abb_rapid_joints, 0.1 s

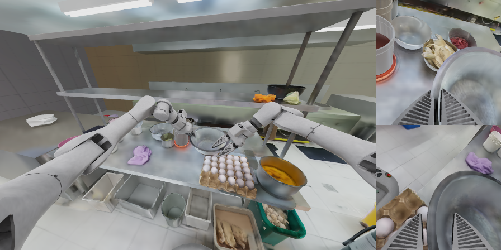R joints 0 -65 -46 -95 19 8 78, 526 -145 210, 7 65 -76, 85 36 38, 52. L joints -12 32 48 -85 -118 60 47, 675 -18 221, 46 -48 -75, -35 -87 34, 8. Base. Camera 46 24 631, 89 0 -46, 0 -100 0
T_ROB_R: MoveAbsJ [0.1,-65.2,-45.6,-95.3,19.1,8.0,78.3], vmax, fine, tool0;
T_ROB_R: g_MoveTo 52.3;
T_ROB_L: MoveAbsJ [-11.5,31.6,47.6,-84.7,-118.3,59.9,47.5], vmax, fine, tool0;
T_ROB_L: g_MoveTo 8.0;
Set_base [0.0,0.0,0.0];

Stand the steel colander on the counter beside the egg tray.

T_ROB_R: MoveAbsJ [1.1,-66.0,-47.1,-95.4,20.4,8.5,78.3], vmax, fine, tool0;
T_ROB_R: g_MoveTo 53.6;
T_ROB_L: MoveAbsJ [-11.6,31.6,47.6,-84.7,-118.4,59.9,47.5], vmax, fine, tool0;
T_ROB_L: g_MoveTo 0.0;
